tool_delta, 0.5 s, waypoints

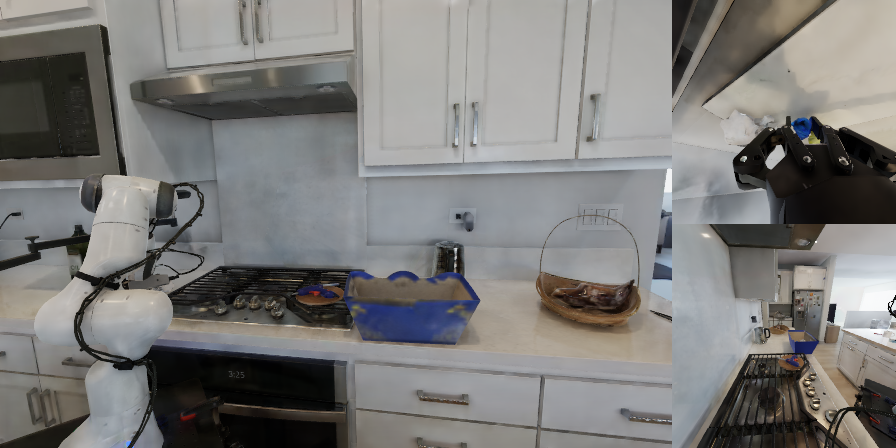R -830 488 1296, -37 82 44, -77 0 -64, 37. Camera 519, 0 17 99, 100 3 0

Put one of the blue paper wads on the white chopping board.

R504501497500501500464
